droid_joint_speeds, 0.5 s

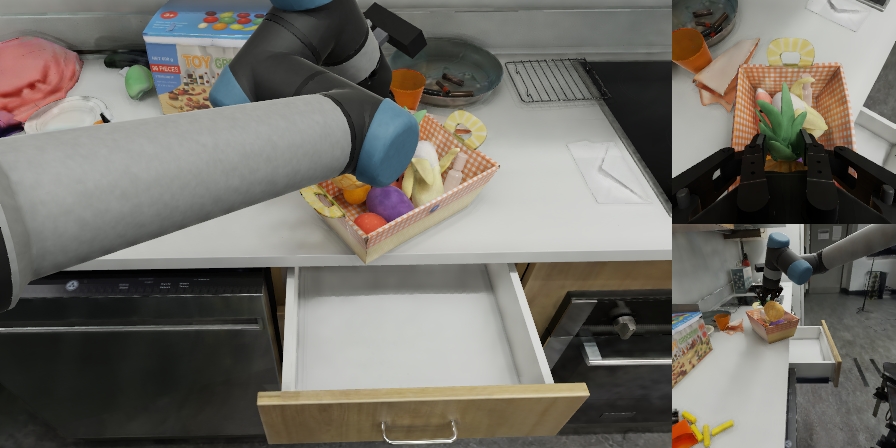R joints -204 -62 82 -140 -96 11, 755 -216 362, 40 -30 -87, -60 -80 0, 32. Camera 151 -332 822, 64 21 -74, 32 -95 0

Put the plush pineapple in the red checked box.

[0.00, 0.03, 0.04, -0.07, 0.00, 0.00, 1.00]
